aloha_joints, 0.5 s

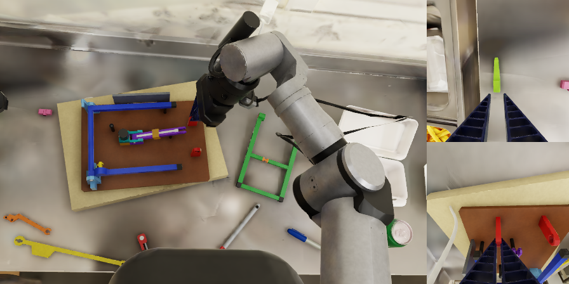R joints -79 -30 51 -52 -84 82 26, 476 -47 91, -4 26 -97, -99 -13 0, 8. L joints -60 67 -60 -64 74 65 73, 484 445 42, 24 16 -96, 3 -99 -15, 22. Camera 142 10 878, 32 -13 -94, 1 -99 14
[-1.052, 1.165, -1.046, -1.119, 1.288, 1.140, 1.266, 0.21, -1.382, -0.522, 0.882, -0.899, -1.468, 1.439, 0.451, 0.08]

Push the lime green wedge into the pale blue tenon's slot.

[-1.043, 1.116, -1.053, -1.038, 1.283, 1.105, 1.301, 0.23, -1.382, -0.522, 0.882, -0.899, -1.468, 1.439, 0.451, 0.00]
